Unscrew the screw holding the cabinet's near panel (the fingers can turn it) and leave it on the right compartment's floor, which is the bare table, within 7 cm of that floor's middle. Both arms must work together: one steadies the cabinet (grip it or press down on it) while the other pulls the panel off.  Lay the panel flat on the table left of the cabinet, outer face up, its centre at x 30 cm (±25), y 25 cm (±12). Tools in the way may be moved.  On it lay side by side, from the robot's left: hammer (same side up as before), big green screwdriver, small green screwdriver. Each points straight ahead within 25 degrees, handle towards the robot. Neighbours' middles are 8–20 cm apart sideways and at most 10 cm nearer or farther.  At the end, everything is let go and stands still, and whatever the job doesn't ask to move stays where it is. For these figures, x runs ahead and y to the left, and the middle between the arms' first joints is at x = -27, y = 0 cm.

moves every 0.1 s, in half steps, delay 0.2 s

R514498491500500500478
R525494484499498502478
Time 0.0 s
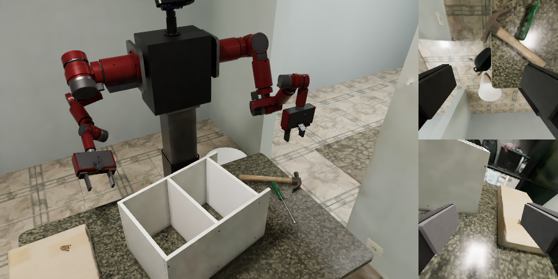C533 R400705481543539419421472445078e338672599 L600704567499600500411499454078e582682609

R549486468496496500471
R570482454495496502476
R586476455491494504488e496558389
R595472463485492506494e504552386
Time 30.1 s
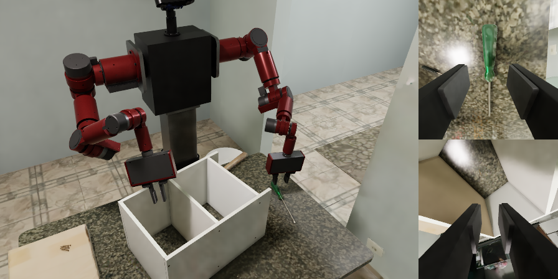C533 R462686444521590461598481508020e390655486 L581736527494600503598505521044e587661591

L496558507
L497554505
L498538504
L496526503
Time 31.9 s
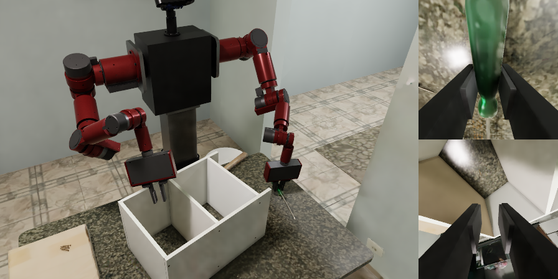C533 R462686444521590461598481508020e390655486 L580746528493600504597506522022e584664590

L501484498
hold
hold
hold
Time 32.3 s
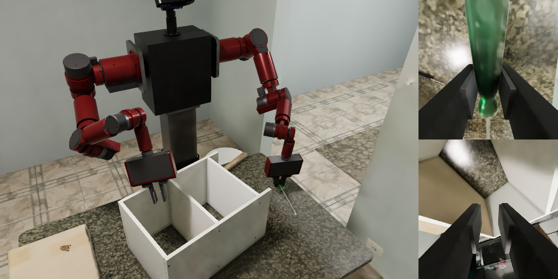C533 R462686444521590461598481508020e390655486 L580741528494600504597505522022e586663591

L486500501
L470500502499498502490
L439502503497496505490
L416504505498496508490
L392504506500496509490
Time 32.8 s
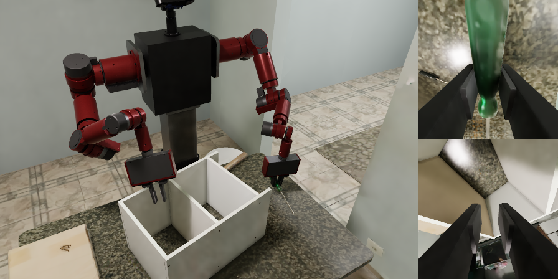C533 R462686444521590461598481508020e390655486 L575741528493600503597507523022e585665592

L375502505497494510490
L372504506496496512490
L375506508498496512490
L394518507497496510490e432536509
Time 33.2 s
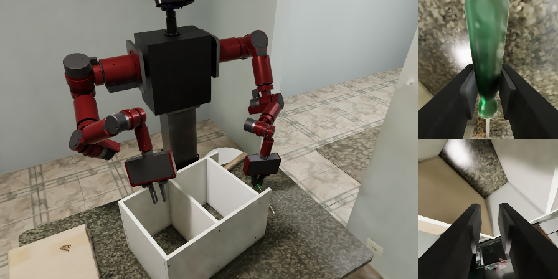C533 R462686444521590461598481508020e390655486 L555741528487599501595512527022e579670593

L415528506499496506490e433534511
L440536506501498507490
L470538502
L489530503
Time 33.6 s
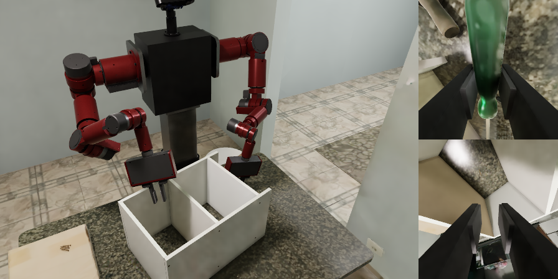C533 R462686444521590461598481508020e390655486 L532746529480598498593520531022e566677594

L496520503e481510506
L499512502e481508506
L495506502
L497504501500500500517
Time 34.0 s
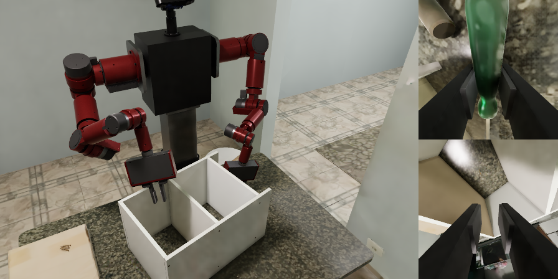C533 R462686444521590461598481508020e390655486 L530751530479598498593520531022e562679595

L500502500500500500517
L500500500500500500510
hold
hold
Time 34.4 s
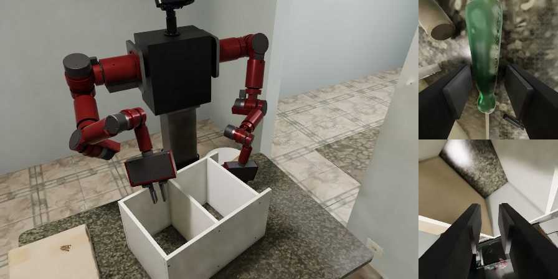C533 R462686444521590461598481508020e390655486 L529752530479598498593520531039e561679595

hold
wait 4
R496500498503510495500 L500488500
R493500496507520492500 L500476500
R486502492511540488505 L501454498501496503500
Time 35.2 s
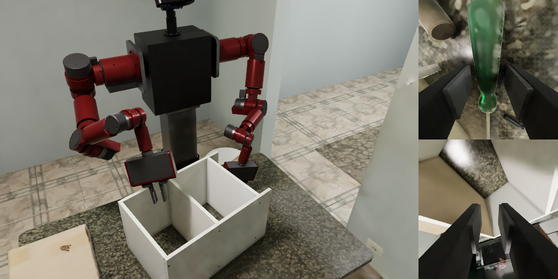C533 R462686444521590461598481508020e390655486 L529752530479598498593520531039e561679595

R481502490515558481505 L502434496501492503500
R479502489518570476500 L500410487503476506500
R475502487521580473500 L497390480507460513500
R475502487522580471506 L493378467510442519500
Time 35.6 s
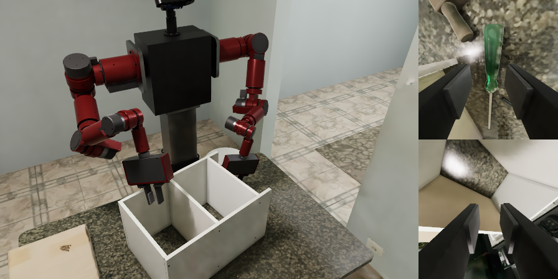C533 R458686443518591462590469468025e391656487 L529739530477597499590521537039e562678594

R476502485522580471506 L491372461513428523500
R474504486521580473500e486492492 L488368459514424524500
R474502486521580473500e479490489 L488366459515420526500
R469502481521582473506 L489364458514420525500
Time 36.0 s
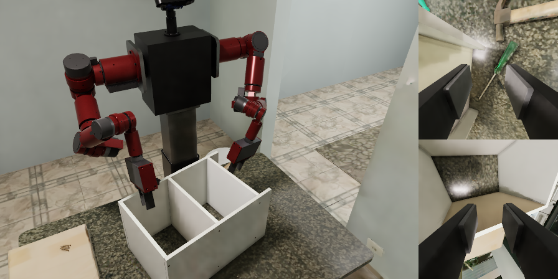C533 R452687440516593468543464417031e391657487 L528713524465594494558526577039e559672588

R473502483521582473506 L489366458514422525500
R474502486521580473500 L489380462513430523500e488454471
R475502487522580471500e474496493 L489396469510440519500e502458476
R478502486518572476500e471494491 L500428479508458511500
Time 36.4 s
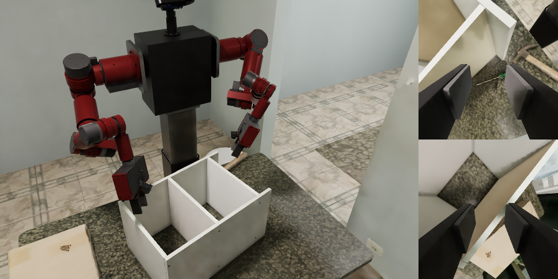C533 R447688437517595472484475405036e389657486 L527688516456588482503521598039e552664582

R475500484515562481500 L497452485504474509500
R484502491512544486500 L498476492500488504500
R489502494507526490500 L498494499e530500500
R495500497503512495500e487496495 Le531502501
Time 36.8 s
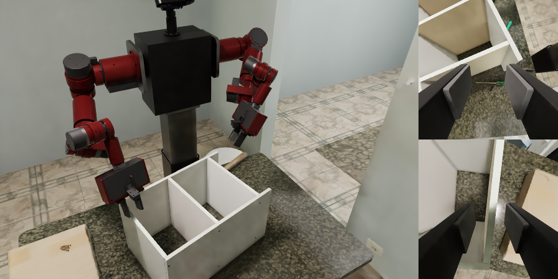C533 R442688434521595475432496427036e385657485 L526671511455585472467513594039e551657579

Re488492496 L509504500
hold
hold
hold
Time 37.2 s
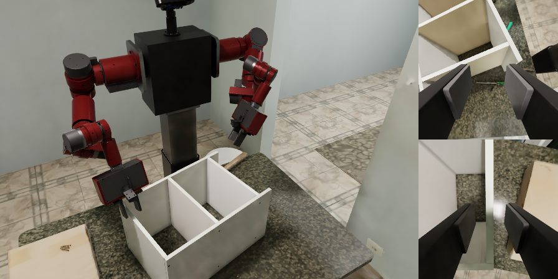C533 R441688434522595476424501435036e383657485 L525670511455584471467514593039e554657579

hold
hold
hold
L491502495502498501500e499496497
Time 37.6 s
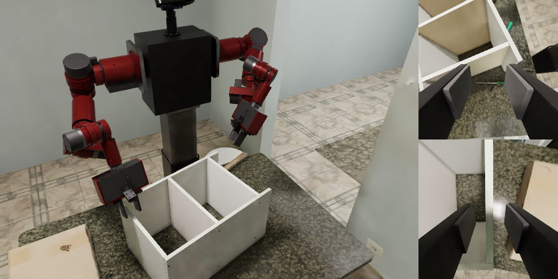C533 R441688434522595476424501436036e383657485 L525670511455584472467514593039e554657579

L469508486504494502500e495496497
L442514473504488502500e488494496
L418522467505484503500e482492495
L403530466507482504500e479490493
L395538468506480506500e476490494
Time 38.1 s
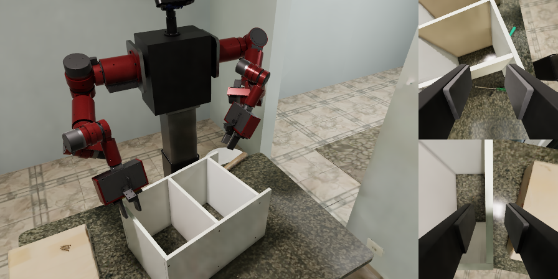C533 R441688434522595476424501436036e383657485 L519672507455584470461512591039e553656578

L392542473506478506500e473492495
L398544479506478506500e473490495
L408540485503482506500e475490496
L424536489502486505500e479492498
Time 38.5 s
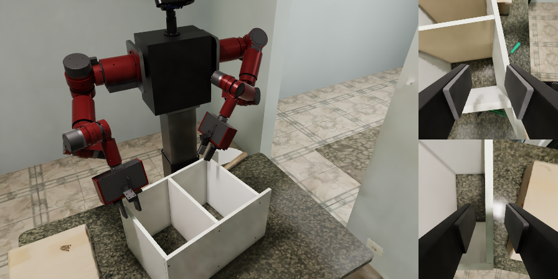C533 R441688434522595476424501436036e383657485 L496679499457584467446505584039e548654577

L445528493501488503500e483494498
L469516499502494501500e489496499
L488506501e496498500
hold
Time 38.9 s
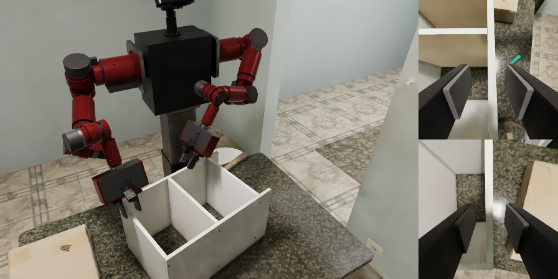C533 R441688434522595476424501436036e383657485 L479687496457582462435501576039e544653576

hold
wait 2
R502506501 L500508500
R503514499 L498514499
R501528498500500500492 L498530499500500500491
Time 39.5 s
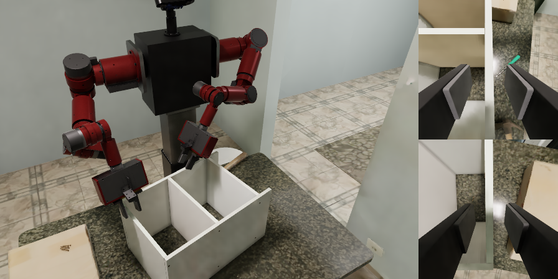C533 R441688434522595476423501436036e383657485 L478688496457582463435501576039e543652576

R501538498502500501492 L496542500500500500491
R503542499 L496546500500500500495
R503540499e486510504 L496544498
R502530501e486504501 L498534499
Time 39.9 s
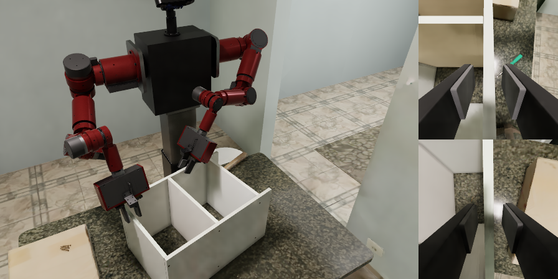C533 R441694433522595476423502436030e382659486 L477694496457582462435501576031e542655577

R496520498 L499522502
R500510500500500500470 L499510502500500500471
R499504502500500500470 L500504500500500500471
R498502499500500500488 L502502501500500500488
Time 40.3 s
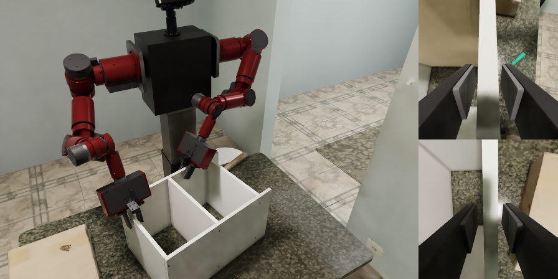C533 R442699433522595476423502436021e380661487 L476700495457582462435501576021e542657578

R500502500500500500489 L502500501500500500489
R500500500500500500489 L502500501501500498489
L498500504
L495500504
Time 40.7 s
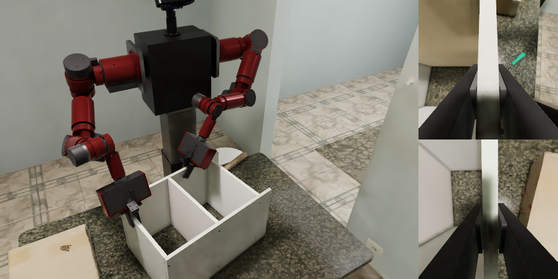C533 R442700433522595476423502436012e380661487 L476700495457582462435501576012e542657578

L493502508e488514509
L489500512e487518511
L485500515
L488502514
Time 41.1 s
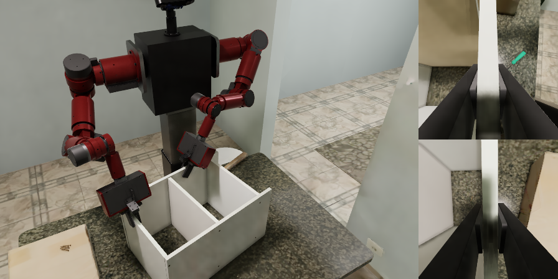C533 R442700433522595477423502436012e380661487 L476700497458582462435502576012e541658579

L493502510
L494500506
L498500504
hold
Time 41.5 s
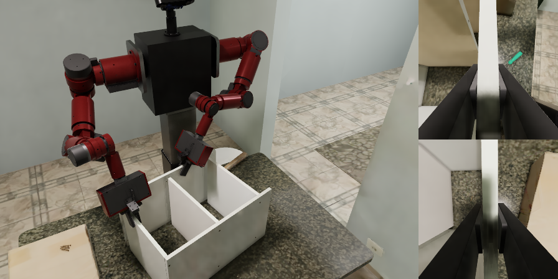C533 R442700433522595477423502436012e380661487 L473700499458582462435501576012e540660580

hold
hold
L497494501
L496488503
L500472509501500503490
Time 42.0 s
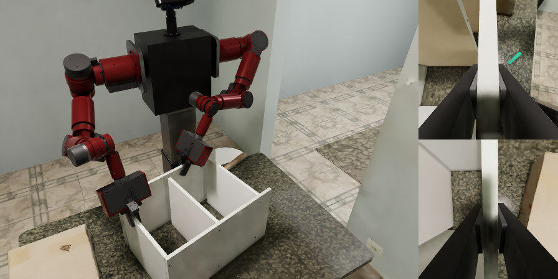C533 R442700433522595477423502436012e380661487 L473700499458582462435501576012e540660580

L501460514503500504490
L517452523510502510490
L530444532516504517490
R498502499499500502514 L552442539522504523490
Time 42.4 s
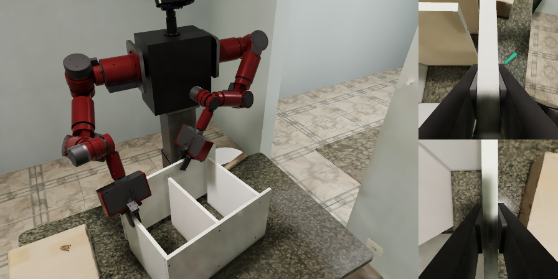C533 R442700433522595477423502436012e380661487 L474694503455583466435497576012e541660580

R498502499499500502508 L565444549529506527490
R499498502500500500510 L572442548528506529490
R501496503500500500508 L574440549529504530490e574490497
R500482500 L576442548529504530490e577486501
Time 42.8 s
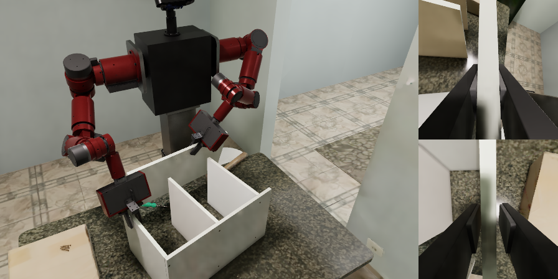C533 R442700433522595476423501436024e380661487 L485682514439578484442470576012e550660579

R500468500 L584446547529504527490
R500458500 L579458543527496530490
R499452502 L580470537524488531490
R500462500 L585494532519478533490
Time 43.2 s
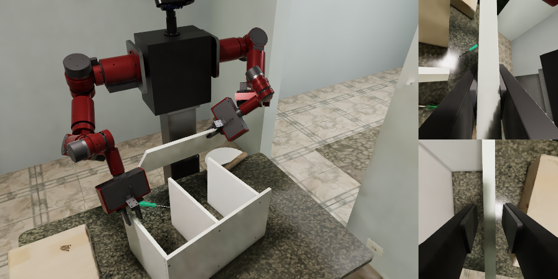C533 R442695433521595476423501436029e381659486 L502670525422563503455441567012e563660581

R499474497 L588508527516468534490
R498488499 L590524526517462536490
L592530523514458537490
L592534523515456535490
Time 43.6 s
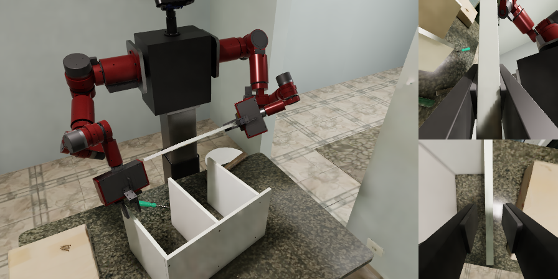C533 R441688433522595476423501436029e382655484 L520668532409540495462422550012e571672593

L592532523515456535490
L592532523515456535490
L591534524515456535490
L591532524515456535490
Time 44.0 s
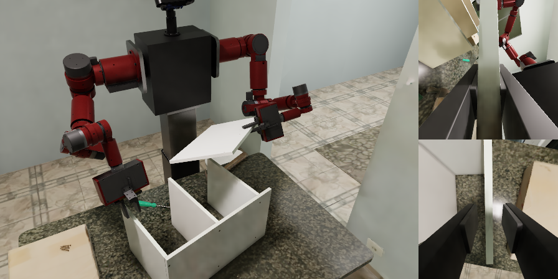C533 R441688433522595476423501436029e382655484 L540674536407516466473408530012e571686612

L592532523515458535490
L592530523513458534490
L592530523512456536490
L587536524512458532490
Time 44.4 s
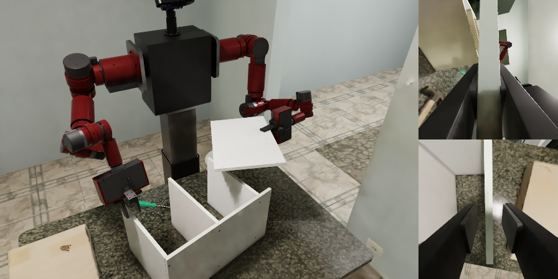C533 R441688433522595476423501436029e382655484 L561680541422497438492401514012e565694627

L582540524515460526490
L567552523516464509490
L555564525517468493490
L541578525520472479490
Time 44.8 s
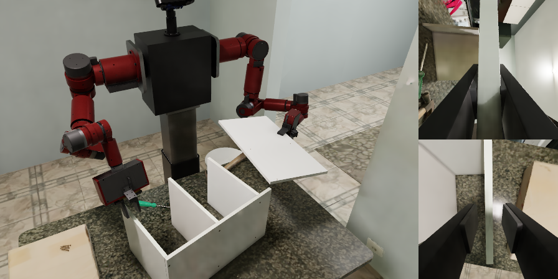C533 R441688433522595476423501436029e382655484 L580688546447492416509401504012e558696636

L531588523523478467490
L525590525523480465490
L523592524523480465490
L516584520519482469490
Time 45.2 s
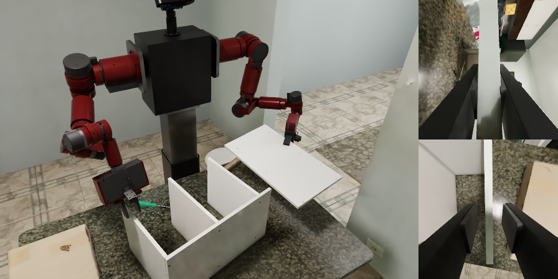C533 R441688433522595476423501436029e382655484 L589706551466514407491401488012e551697642

L514576517515486476490
L508560511510492485490
L502546505507496492490
L500532500
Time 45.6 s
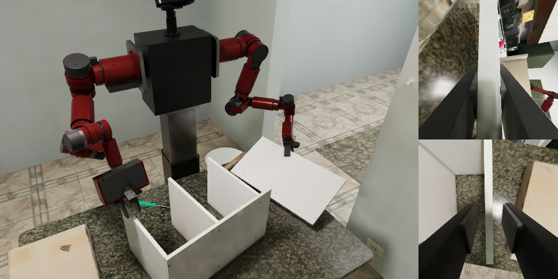C533 R441688433522595476423501436029e382655484 L594724555483533407472408472012e543697645

L498518499e497498489
L500508500e497498489
hold
hold
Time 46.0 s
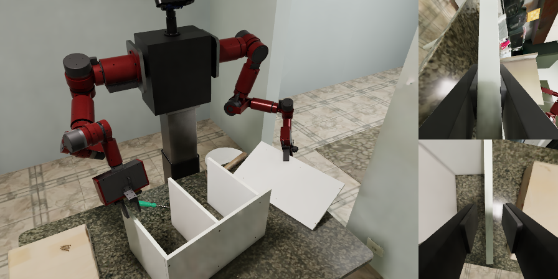C533 R441688433522595476423501436029e382655484 L594731556485536408470410470012e541697644

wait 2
L501502498
L502504501500500500514
L502506501501500498507
L504512505502502496514
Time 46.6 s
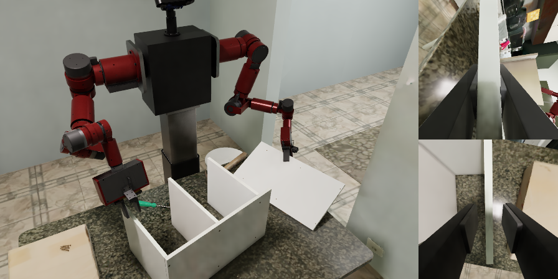C533 R441688433522595476423501436029e382655484 L594731556485535408470409470016e542697644

L505514507504502497511
L508516507506502497513
L506516506506502497510
L506516506505502496512
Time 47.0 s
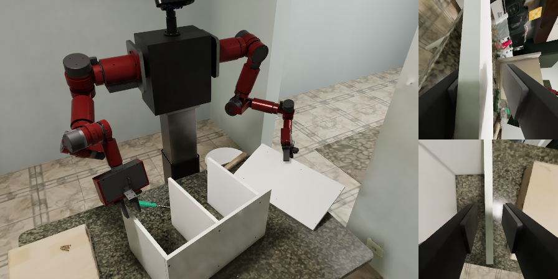C533 R441688433522595476423501436029e382655484 L595733557485538409468411469038e543697644

L506518506505504496510
L504520505505504496512
L504518505505502496510e504500493
L503518504506502497512e503500490
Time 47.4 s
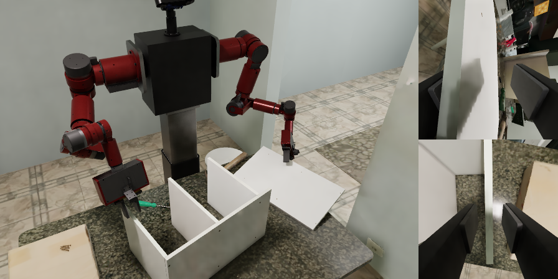C533 R441688433522595476423501436029e382655484 L596737558484541410465413466058e545697645

L502518501505502498510
L504516502504502497505
L504516505505502496500
L509512509
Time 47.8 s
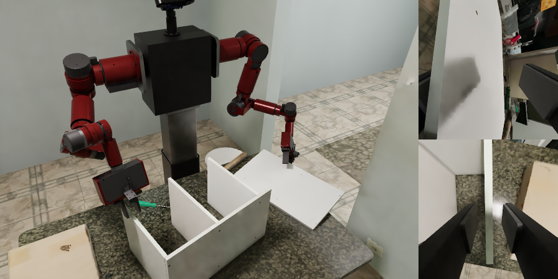C533 R441688433522595476423501436029e382655484 L596741558484545412463415463075e546697644

L514506512
L517502516
L517502518
L517502518
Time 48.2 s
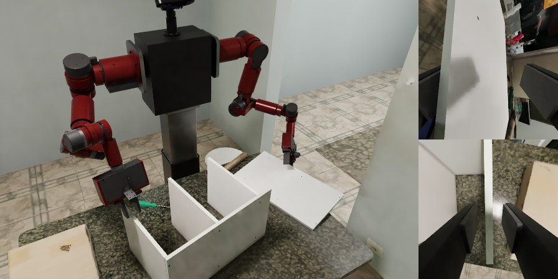C533 R441688433522595476423501436029e382655484 L599743560484547413461416462077e548697645

L518502517
L514502512
L509502509
L504500505
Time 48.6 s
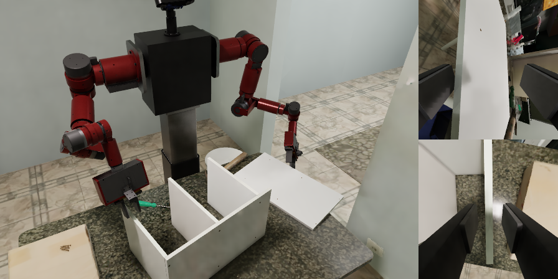C533 R441688433522595476423501436029e382655484 L602743563484547413461416462077e551697646

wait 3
L499504502
L499508502
L502514501
L504518502
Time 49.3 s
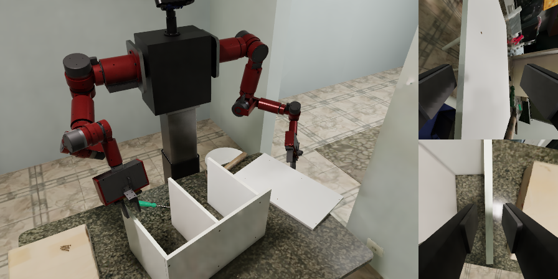C533 R441688433522595476423501436029e382655484 L603743564484547413461416462077e552697647

L506516506
L509514509
L515512515
L518508517
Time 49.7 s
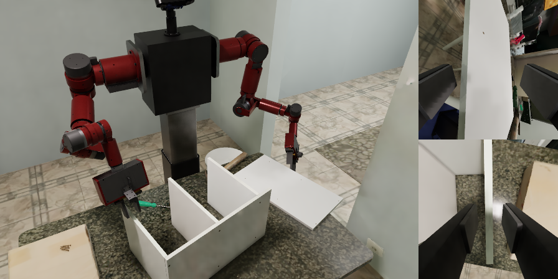C533 R441688433522595476423501436029e382655484 L603747565484547413461416462077e553697647

L516504513
L510502510
L506502506
hold
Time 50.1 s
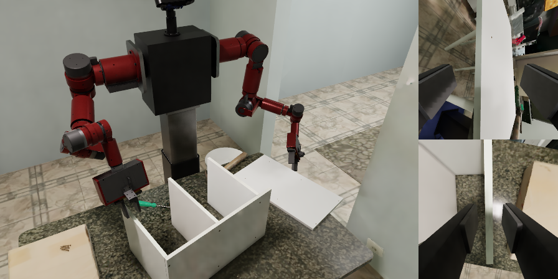C533 R441688433522595476423501436029e382655484 L606748568484547413461416462077e556697649

hold
hold
L500490500
L500480500
L499464502
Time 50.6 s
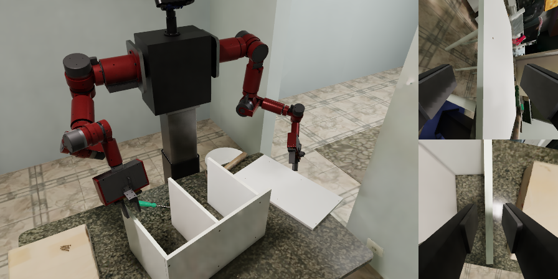C533 R441688433522595476423501436029e382655484 L607748568484547413461416462077e557697649

L501450503
L494440494504502497491
L487434486507506495491
L471448466518514492484
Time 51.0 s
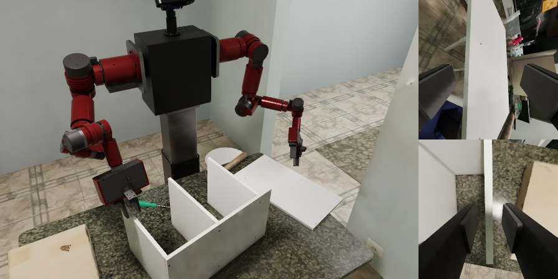C533 R441688433522595476423501436029e382655484 L607739568483548414461417462074e555697649

L456464447528520486486
L438480426538528480485
L425498412547536476488
L416500411546540475500
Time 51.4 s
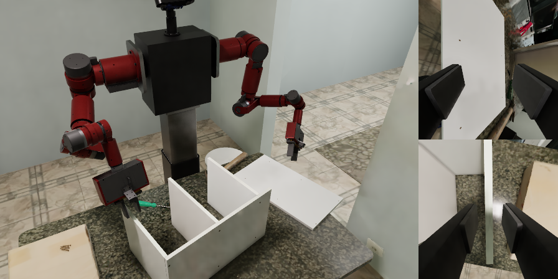C533 R441688433522595476423501436029e382655484 L599730560478565427448429452053e556697642

L408502418546540475500e508472384
L397502433542540477500e492468393
L387498444536540479500
L381502459534536480500
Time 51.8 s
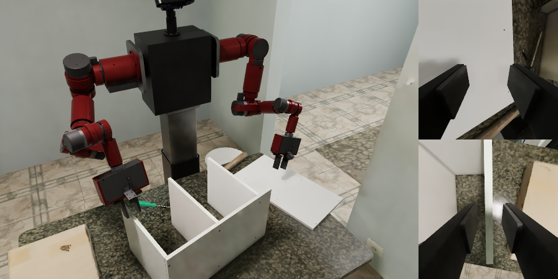C533 R441688433522595476423501436029e382655484 L583732546477589460425457449046e559694623

L378502466533530481500
L374504468531522485500
L377502467525516486500
L393502472521510491500
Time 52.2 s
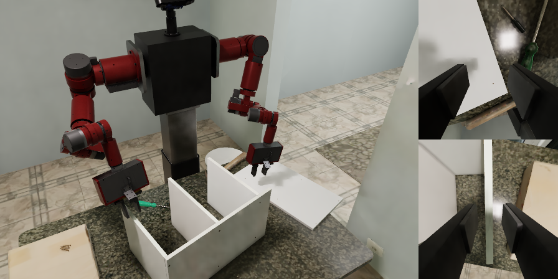C533 R441688433522595476423501436029e382655484 L555734536487599495408486464046e552685603

L409500476518504492500
L436500484513504493500e490454456
L459496487506504497500e507468470
L489500494
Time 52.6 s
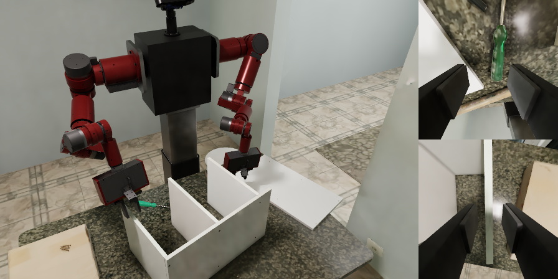C533 R441688433522595476423501436029e382655484 L533735531494599512405498468046e543674590

hold
hold
hold
L499510502
